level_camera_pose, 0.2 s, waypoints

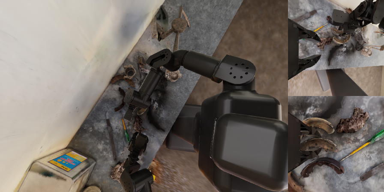R -77 1056 105, -2 100 0, -94 -2 34, 40. L -21 913 -116, 20 88 43, 91 0 -42, 51. Camera 1087, 0 99 16, 100 0 0
R481764276498600500406498534040 L495728221520588543591500458051

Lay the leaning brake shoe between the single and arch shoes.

R481766276498600500406498534000 L495728221520588543591500458052
